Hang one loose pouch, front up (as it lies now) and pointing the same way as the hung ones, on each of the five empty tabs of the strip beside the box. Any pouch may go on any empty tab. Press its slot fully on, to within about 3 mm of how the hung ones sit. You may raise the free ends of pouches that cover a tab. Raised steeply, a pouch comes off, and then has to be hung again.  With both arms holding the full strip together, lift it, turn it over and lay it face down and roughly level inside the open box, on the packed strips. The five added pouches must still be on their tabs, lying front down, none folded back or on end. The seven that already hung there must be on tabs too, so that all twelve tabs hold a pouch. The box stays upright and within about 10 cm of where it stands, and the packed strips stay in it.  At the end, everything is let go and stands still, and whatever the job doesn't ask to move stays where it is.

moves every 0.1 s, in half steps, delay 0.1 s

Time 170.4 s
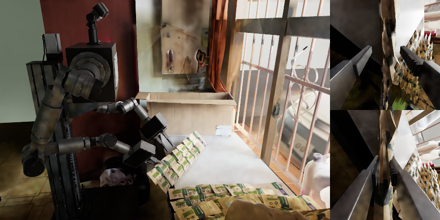C520 R498663499580555522559429462013e380610437 L506656528563570467559429462047e407625597

hold
L515516496498500498500
L529532494497498495500
L527534496499496496500e485492476
L525528495e480488467
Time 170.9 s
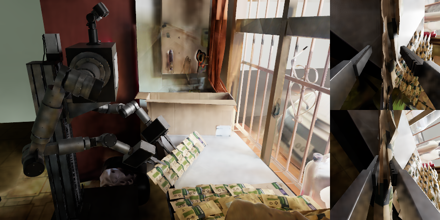C520 R497663499580555522559429462013e380610437 L510660527565568467558427464047e408625597

L519522493
L517516492
L509508495500500498492
L502500498500500498492e491496489
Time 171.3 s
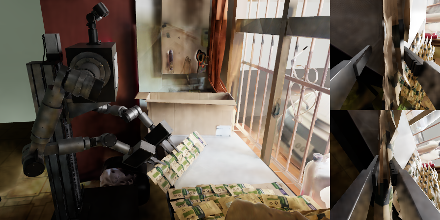C520 R497663499580555522559429462013e380610437 L514665526566568467558427464045e407624593

L500500500500500500484e491496489
L498500500498498500484
L500500500500500500484
L500502500500500500484
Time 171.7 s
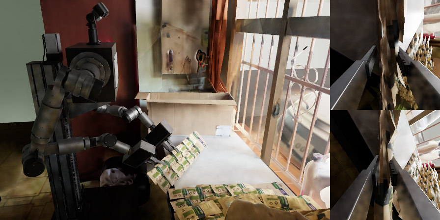C520 R497663499580555522560429463013e380610437 L515664525567567467557426465026e406623592

L500500500500500500486
L500500500500500500488
L500498500500500500489
L500500500500500500493
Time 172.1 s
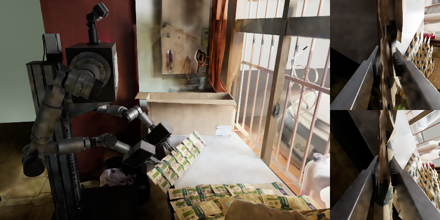C520 R497664499580555522559429463013e380610437 L515664525567567467557426465017e406623592

L500500500500500500493
L500500500500500500493
hold
hold
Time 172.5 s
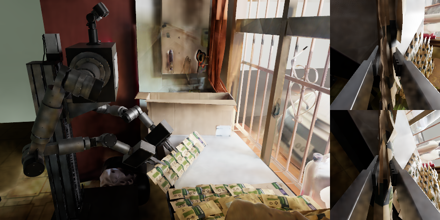C520 R497664499580555522560429463013e380610437 L515664525567567467557426465017e406623591

hold
R505484497500502502500 L507484495500502502490
R511466491499504504500 L514470490499502504490
R524444487499506506500 L527450484499504506490
R532428484499506506500 L539430479501508506490
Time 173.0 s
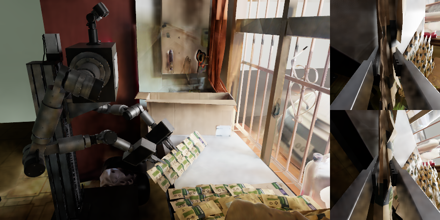C520 R498659498579558520561431462013e382611438 L516661523564569466559428464017e410622589

R540420487503510505500 L549418481503510505490
R546416492506512503500 L555412483504510503490
R546422502510512501500 L560414492508512501490
R549430511512514500500 L563418499510514499490
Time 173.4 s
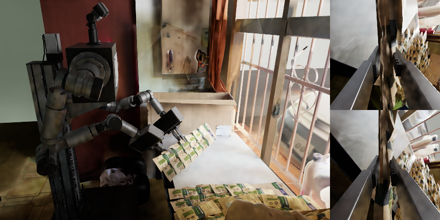C520 R507643496578561516561434456013e388615448 L526644520558573463559431458017e426616583

R550440521512514498500 L565424509513514496490e607462517
R550446531515514496500 L564428517515514494490e608460533
R551456541519514495500 L565436529517514492490
R550462549519514493500 L563438537519514493490
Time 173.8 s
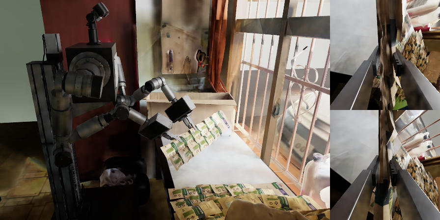C520 R518630501581558514554438443013e396615464 L539629523556575465552435445017e447607585

R549468557519512493500 L558446547519512493490e580454537
R547472565519510493500 L557448552519510493490e578456549
R545474571521508495500 L552454562523506495490
R542474577523504497500e548498535 L547454567523504495490
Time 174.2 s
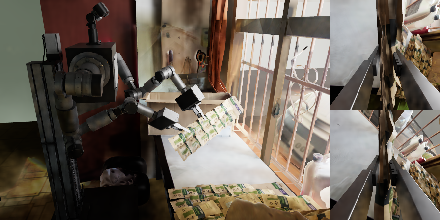C520 R528624514584551515546446429013e403613476 L551619533556578472544443431017e462598591

R535474580522500499500e555504526 L538458572521500497490
R531472579522498501500 L534456575522498499490e548452535
R525470580522494503500 L523456578524496503490e548446533
R517466579524492503500e552502515 L517456581523492505490
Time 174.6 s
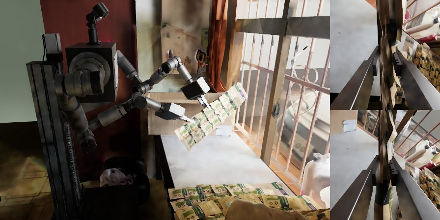C520 R535619531584549524546459421013e413612483 L559610549556581486545455422017e472588597

R508466576523488505500e556510504 L506456576523490505490
R504464571523486507500 L500454573523486505490
R498462568523486507500 L492454572525486508490
R491462567523484507500e547506498 L486450569525486508490
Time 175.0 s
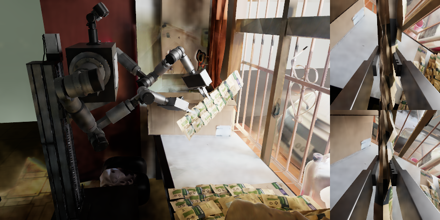C520 R537612547579547540555476420013e423611486 L559601565552585505554472420017e478577599

R485462563523482509500e554512491 L481450566525484508490
R484460556523482509500 L477450563523482507490
R478460555523482509500 L472450559523482509490e514446498
R476460555523482509500 L468448558525482510490e513444496
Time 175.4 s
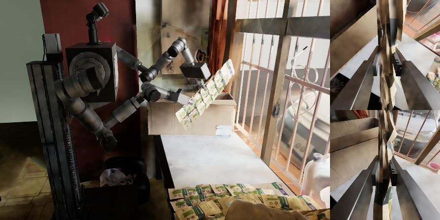C520 R533604561569544558566495425013e432612486 L554591579544586527565491425017e481567598

R473458551523480509500e546508488 L466446556523480509490
R471456548523480509500e553510483 L464446554523480509490
R474460543519480509500 L465448546521482507490
R472464541517482508500 L466452542519482509490
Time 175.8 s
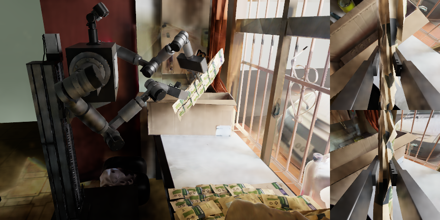C520 R527595572556537574576513436013e439612485 L546581591531582547576508435017e483556596

R478470529513486506500 L473464531515488506490
R483480520510490503500e526506486 L481472522512492504490
R493490509506496501500e523510483 L492486511506496503490
L500494502
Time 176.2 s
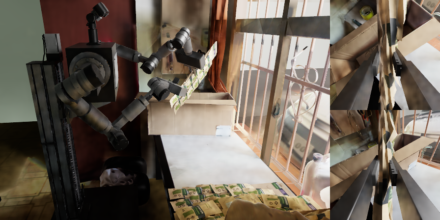C520 R523589577547532582581522445013e443612485 L540574597523578558581518444017e483550594

hold
hold
hold
R500500500498500500532
R500502500498500500532
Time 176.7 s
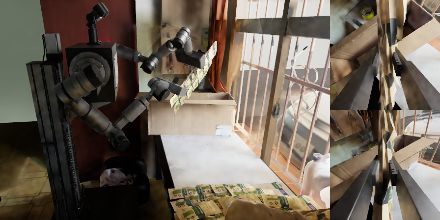C520 R523589577547532582581523446018e443612484 L541574597523578558580519444017e483550594

R500500500500500500522
R500498500500500500509
hold
hold
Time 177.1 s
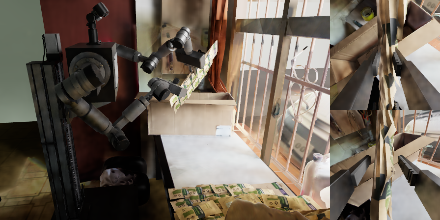C520 R523590577547533582581523445044e443612483 L541573598523578558580519443017e483550594

hold
R484490471
R469478445
R470488425
R474498414e494530453
R480512398e497536437 L499498508494506501490
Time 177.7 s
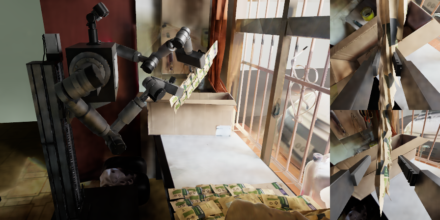C520 R517586565547532583581522446044e441615479 L541573598523578558580519444017e483550595

R486524385 L498494516489510505490
R486524383 L500494528485518508490
R486526383 L501496536478526511490
R488520410 L506500545476528515490
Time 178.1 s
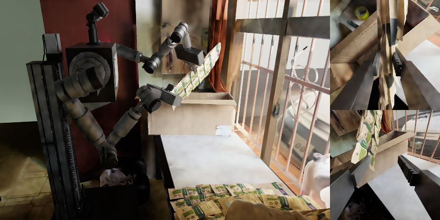C520 R513590540547532582581523446044e439622465 L541572602526584548573516433017e485551602

R493514434 L511504550475530517490e508508556
R497508467 L511512552478532515490e505510553
R499502492 L511518552480532515490
L505526551481530518490
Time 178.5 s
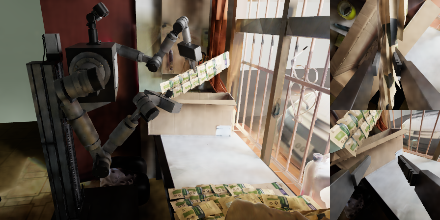C520 R513593528547533582580523445044e437625456 L543574613524594526552511415017e487553615

L501530553481530518490
L487538553483530518490
L474542553488528516490
L484526528493514509490
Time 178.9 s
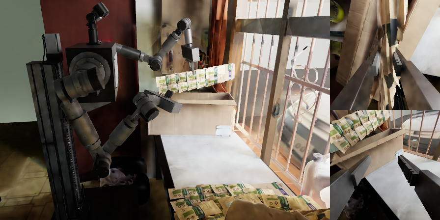C520 R512593528547532582581523445044e437625456 L542580624515598509530504405017e486555627

L495506507
hold
hold
hold
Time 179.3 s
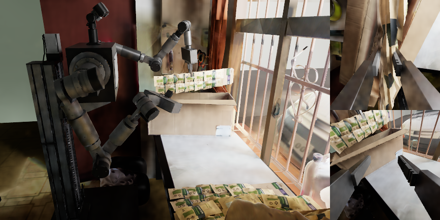C520 R512593528547532582581523445044e437625456 L540583627512599507527503404017e486557632

hold
Le498490528
Le494480556
Le491472561
Le489464563
L499502504e486456569
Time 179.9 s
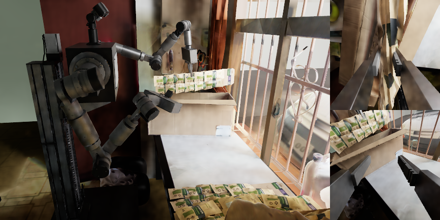C520 R512593528547532582581523445044e437625456 L540583625513599505524502403017e485554639

L497504510e485454563
L493506507
L491508505
L494506501
